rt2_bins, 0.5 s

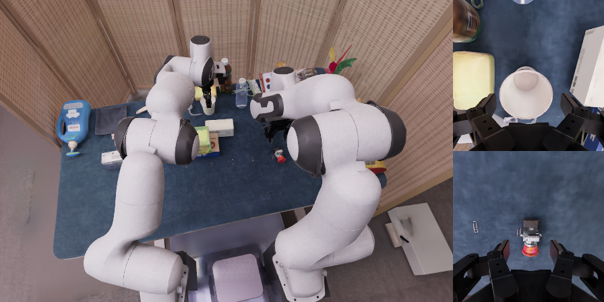R 466 -257 101, -26 -5 -97, 17 -99 0, 54. L 712 31 99, -3 1 -100, -99 -10 2, 85. Camera -83 4 1101, 46 -3 -89, -10 -99 -2

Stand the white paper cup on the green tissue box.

0 128 128 128 128 128 128 92 128 128 113 128 128 128 1
